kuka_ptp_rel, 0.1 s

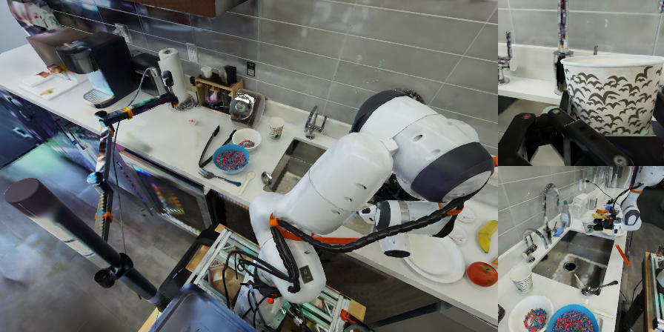R joints -39 25 -1 -140 120 101 13, 544 -193 319, 95 31 -9, 31 -95 0, 80. Camera -223 -43 1052, 55 34 -76, 52 -86 0

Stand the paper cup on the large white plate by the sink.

PTP_REL {A1 -0.92, A2 0.38, A3 -0.86, A4 0.38, A5 -0.98, A6 -0.96, A7 0.11}
GRIP(80.5)
